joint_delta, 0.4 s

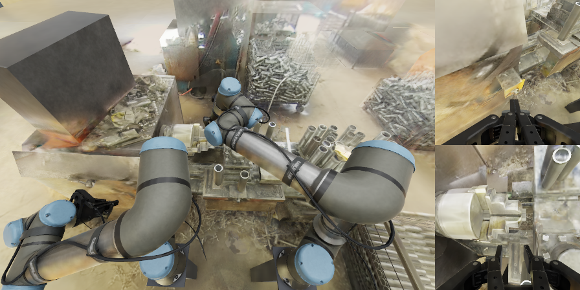R joints -44 -102 -85 -66 89 45, 551 92 1235, 25 19 -95, 3 -98 -18, 37. L joints 13 -75 -129 -98 62 141, 209 536 1092, 58 -37 -73, -51 -86 3, 1. Camera -62 65 1857, 64 1 -77, 3 -100 1

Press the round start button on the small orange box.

R469633404487493487546 L522462350672491536499
